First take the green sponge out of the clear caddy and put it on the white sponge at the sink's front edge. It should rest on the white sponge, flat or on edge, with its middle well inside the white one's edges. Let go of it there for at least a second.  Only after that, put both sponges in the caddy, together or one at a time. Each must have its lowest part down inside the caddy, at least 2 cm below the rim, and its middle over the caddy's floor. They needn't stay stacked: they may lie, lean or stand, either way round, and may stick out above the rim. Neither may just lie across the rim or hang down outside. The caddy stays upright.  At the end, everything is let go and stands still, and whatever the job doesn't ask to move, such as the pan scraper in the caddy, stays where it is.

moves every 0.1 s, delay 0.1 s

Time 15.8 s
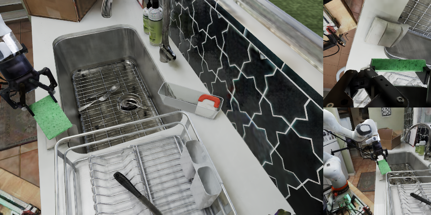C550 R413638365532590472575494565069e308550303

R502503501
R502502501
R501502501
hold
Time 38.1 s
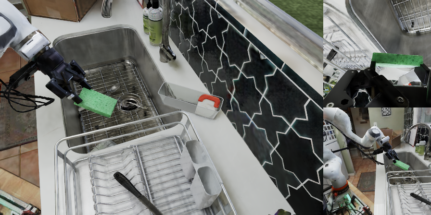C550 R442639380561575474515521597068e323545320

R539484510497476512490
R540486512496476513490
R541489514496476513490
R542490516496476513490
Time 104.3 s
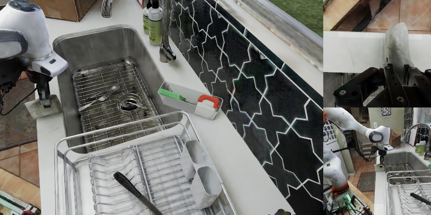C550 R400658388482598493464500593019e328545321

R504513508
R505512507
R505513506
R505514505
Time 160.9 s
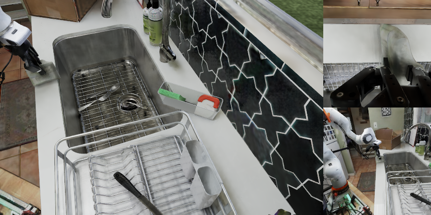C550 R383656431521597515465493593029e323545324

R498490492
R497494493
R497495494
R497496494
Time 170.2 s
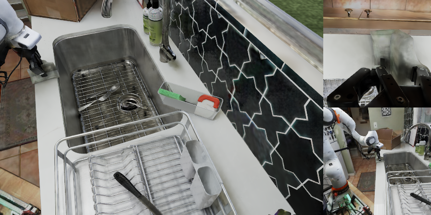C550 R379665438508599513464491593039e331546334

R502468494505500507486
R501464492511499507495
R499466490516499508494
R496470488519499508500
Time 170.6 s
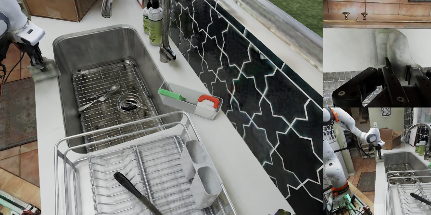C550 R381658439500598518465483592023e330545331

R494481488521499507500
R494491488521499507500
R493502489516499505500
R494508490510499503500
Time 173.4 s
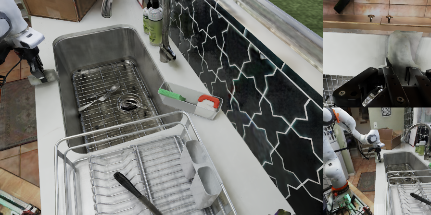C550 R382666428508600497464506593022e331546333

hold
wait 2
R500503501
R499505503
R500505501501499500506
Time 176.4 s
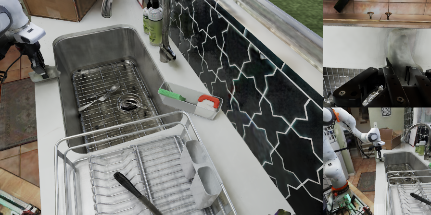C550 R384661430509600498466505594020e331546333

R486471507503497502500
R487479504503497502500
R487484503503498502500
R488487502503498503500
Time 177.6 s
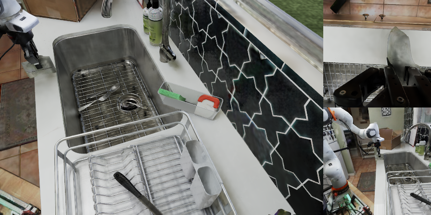C550 R381652433507600501464502593019e328545330

R500505498
R500504499
R500503501
R500502502
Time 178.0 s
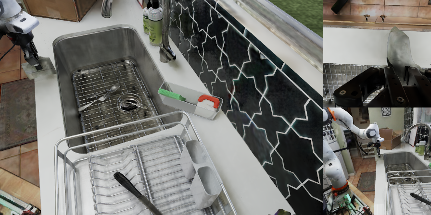C550 R381653431507600500464502593019e328545330

R501501502
R501501502
R501500503
R501501502
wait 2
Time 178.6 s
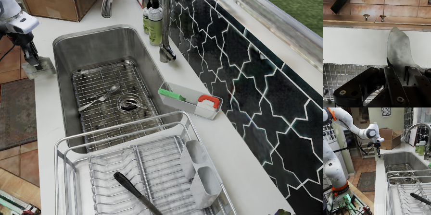C550 R381653432507600501464502593019e328545330

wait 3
R500504501
R500507501
R500510501
R500511501
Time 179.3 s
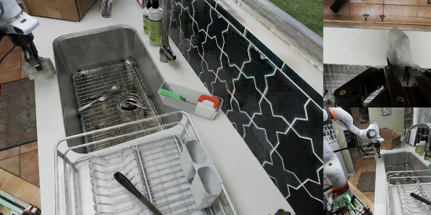C550 R381654432507600501464501593019e328545330

R500511501
R501510501
R501510501
R501509501
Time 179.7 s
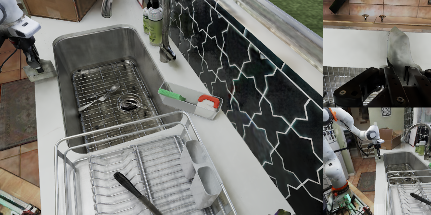C550 R381657432506600501464501593019e329545331

R501509501
R501509500
R501508500
R501506500
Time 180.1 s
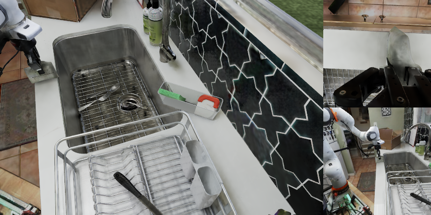C550 R381659432506600502464501593019e330545332

R501504500
R501503500
R501503500
R501502500
R501502500
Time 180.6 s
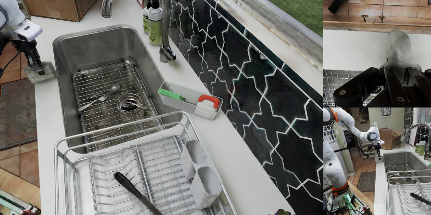C550 R381659432506600501464501593019e330545332

hold
hold
hold
hold
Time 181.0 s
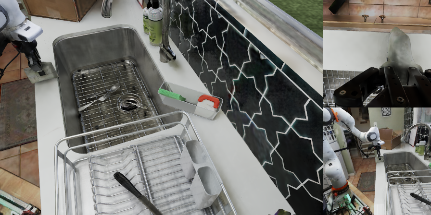C550 R381660432507600501464501593019e330545332

hold
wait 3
R500502500500500499500
R500504500499500498500
R500507500
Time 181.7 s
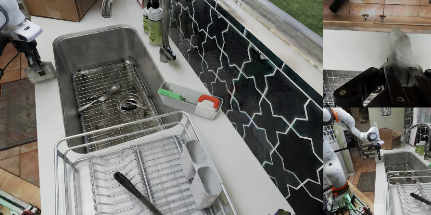C550 R381660432507600501464502593019e330545332

R500509500
R501510499
R501511498
R501512498
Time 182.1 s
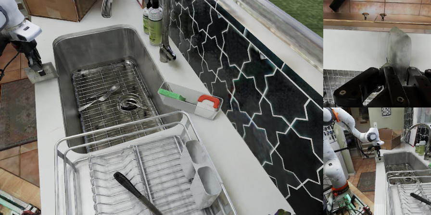C550 R381661433509600500464503593019e330546333

R500512497
R500510497
R500509496
R500508496
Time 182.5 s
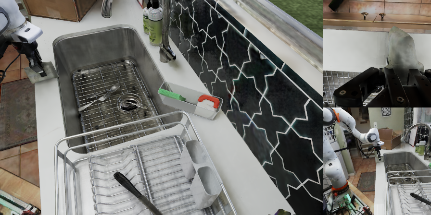C550 R381662433509600501464503593019e331546334

R500508496
R500507496
R500507496
R500507496
R500507496
R500507496
R500507496
R500507496
R500507496
R500506495
R500506495
R501502496
R502498496
R502498496
R502498496
R502499497499500501507
R501499499499500501507
R500499501499500501513
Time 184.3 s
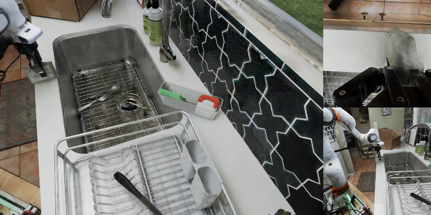C550 R381663433509600501464502593023e331546334

R499499503499500501507
R499498504500500500511
R499496506500500500505
R499495506500500500505
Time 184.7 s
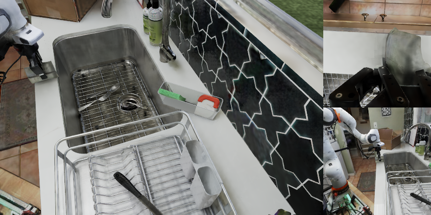C550 R381664433508600500464503593036e332546335

R500494506
R501493506
R501493506
R501492506
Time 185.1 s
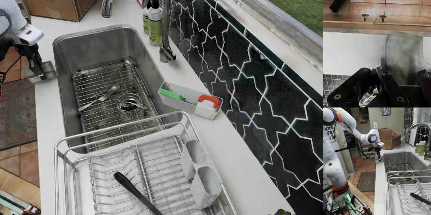C550 R381665433508600500464503593039e332546335

R501493506
R500495504
R500497501
hold
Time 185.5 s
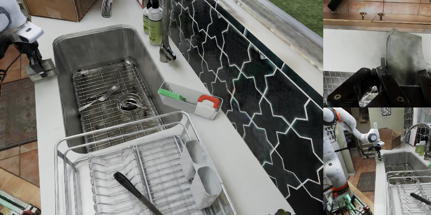C550 R381663435509600501464502593039e332546335

hold
hold
hold
hold
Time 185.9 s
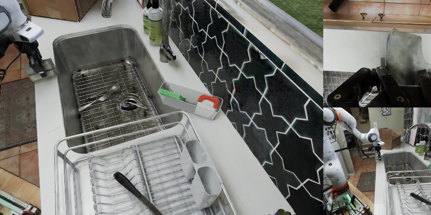C550 R381663434508600500464503593039e332546335

hold
R500499500500500500493
R500498500500500500493
R500495499500500500493
R500492499
R500488499
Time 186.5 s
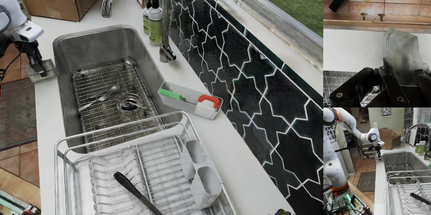C550 R381663434508600500464503593031e332546335

R500485498
R500483498
R499482497
R499481496
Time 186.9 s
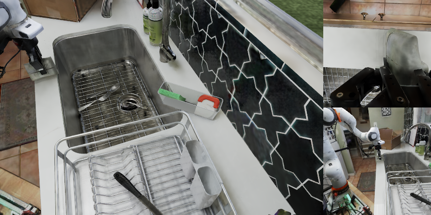C550 R381660435508600499464504593030e332546335

R499481495
R498480495
R498481495
R498485495
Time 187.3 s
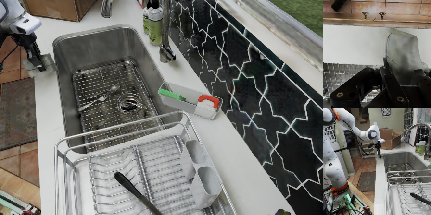C550 R382656435509600499465504593030e331546334

R498489495
R498493495
R498495496
R498496496
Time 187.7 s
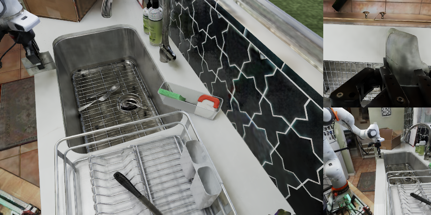C550 R382653435510600499465505594030e330545333

R498496496
R497496496
R497497496
R497499497
R498501497
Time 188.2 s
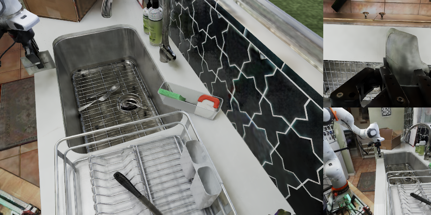C550 R382652435509600500465503593030e329545332

R498503497
R499503499
hold
hold
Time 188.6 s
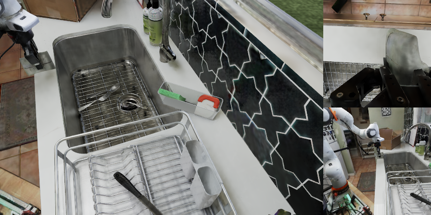C550 R381652433508600499464504593030e329545331

R500500502
R500500502
R500500502
R500500502
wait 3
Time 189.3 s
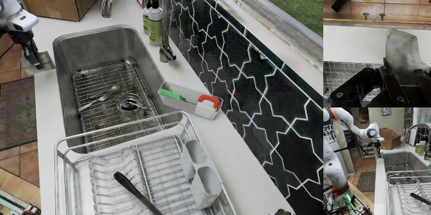C550 R381652434508600500464503593030e329545331

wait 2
R500505500
R500510500
R500514500
R500515501
R501515502
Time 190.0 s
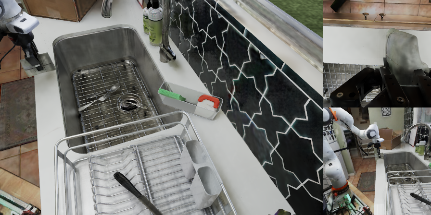C550 R381654433509600500464503593030e329545331

R501513503
R502513504
R502513504
R502514504
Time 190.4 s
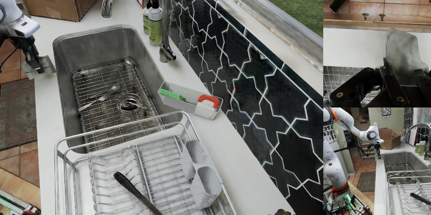C550 R381657433508600501464502593030e329545332

R502512504
R502509504499500500507
R502507504499500499507
R502505504499500499505
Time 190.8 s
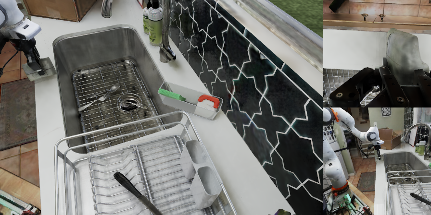C550 R380659433508600501464502593035e330545333

R502504503
R502504503
R503504503
R503503503
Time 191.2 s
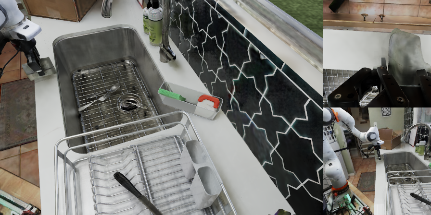C550 R380660433508600501463502593037e330545333

R502501503
R501499503
R501498503
R500498503500501500509
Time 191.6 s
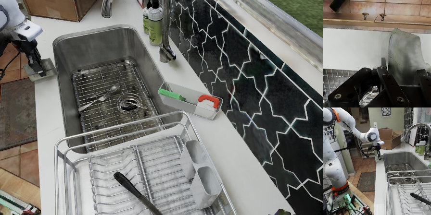C550 R381661433509600500463503593037e331546334

R500498501500500500509
R500499500500500500507
hold
hold
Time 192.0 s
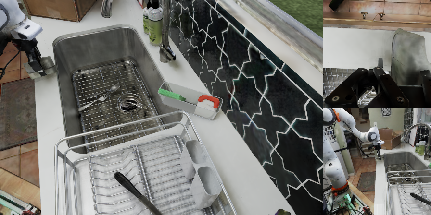C550 R381660434509600501464503593046e331546334

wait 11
R499499498492500500493
R498498497485500499493
R499497500481501496490
R501499504480501494495
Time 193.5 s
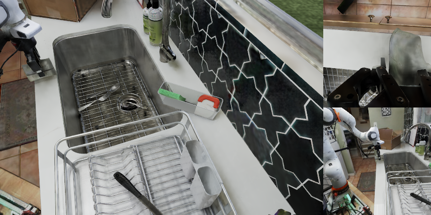C550 R381660431510599491463512592039e332546336

R502504507482501494494
R502508508484501495500
R500511512491501498500
R498512515496501500500
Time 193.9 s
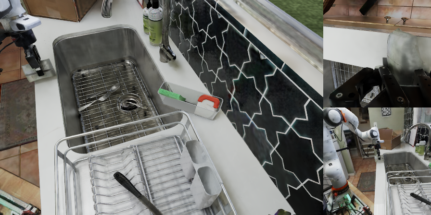C550 R381660430516595474465530589032e336548343

R497512516504501502500
R495510516509501504500
R495507514509500503500
R494507511512500505500
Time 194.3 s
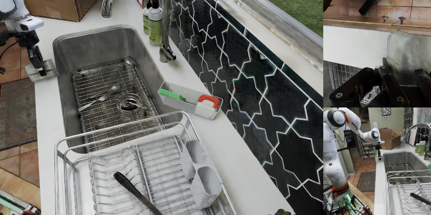C550 R381663434515596475465529589032e339549346

R494508509515500507500
R495507505514500506500
R496505501515499506495
R495504501517499507495
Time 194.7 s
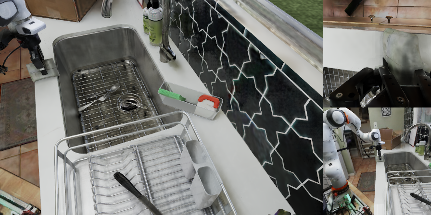C550 R380665439510598485465517592032e338549345

R494504500520499508494
R495505499521499508500
R496505496520499507500
R496505496519499506500
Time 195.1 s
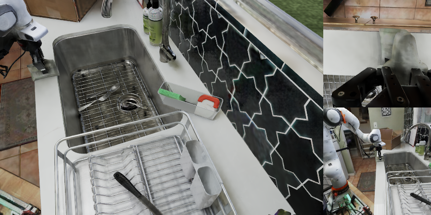C550 R379666441503600502465499594025e336547341

R496505495514499504500
R497506494509499502500
R497506494505499501500
R497506494503499500500
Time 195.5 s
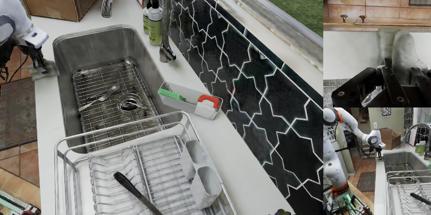C550 R379665441499599514465486593025e333546337

R497506494
R497506494
R497506494
R497506494
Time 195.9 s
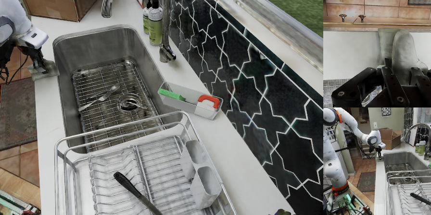C550 R379665441499599516465485592025e333546336

R497506494
R497506494
R497506494
R497506494
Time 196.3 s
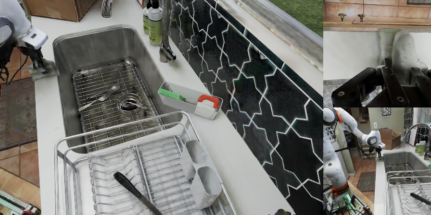C550 R379665441500599517464484592025e333546336

R497506494
R497506494
R497506494
R497506494
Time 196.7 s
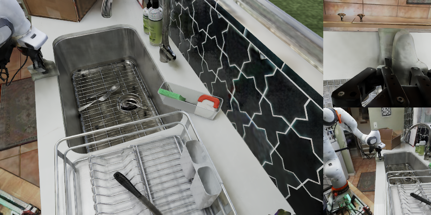C550 R379665441500599517464484592025e333546336

R497507495
R497507495
R497506495
R497507495
R497507496
R497508497499500501508
R496508497499500501508
R496508498499500501511
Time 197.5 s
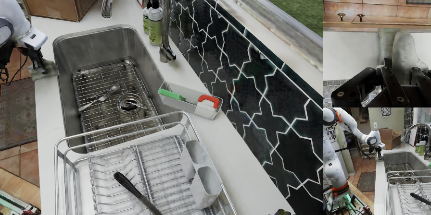C550 R379665441500598517464484592030e333546336

R497507500
R497507500
R497507500
R498507500
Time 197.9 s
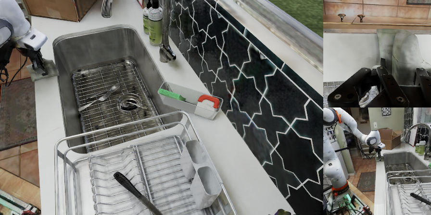C550 R378666441500599517464484592038e332546336

R498507500
R498507500
R498507500
R498507500
R498507500
R498507500
R498507500
R499503500
R500499500
R501496500
R501492499
R501489498
R501485498
R500486499
R500487500
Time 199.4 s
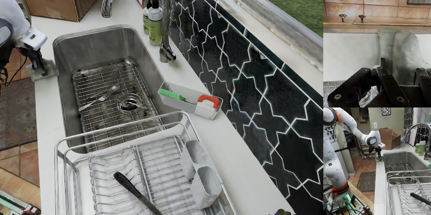C550 R379665440499599517464484592038e332546335

R500488501
R500489502
R500489502
R500489503
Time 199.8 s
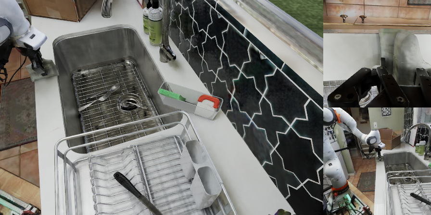C550 R379665439499599516464484592038e332546334

R500490503
R500492504
R500495504
R500498503
